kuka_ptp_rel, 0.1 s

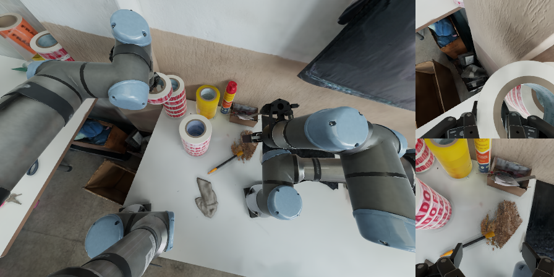R joints -17 -29 -132 -102 71 72, 249 -247 270, 34 0 -94, 0 -100 0, 87. L joints -97 -87 -108 -62 105 -46, 499 176 274, 26 23 -94, 64 -77 -1, 36. Camera 77 7 751, 37 -12 -92, -15 -99 7

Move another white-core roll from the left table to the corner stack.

R: GRIP(87.3)
L: PTP_REL {A1 -0.17, A2 -2.07, A3 1.90, A4 0.12, A5 0.03, A6 -0.17}
L: GRIP(0.0)
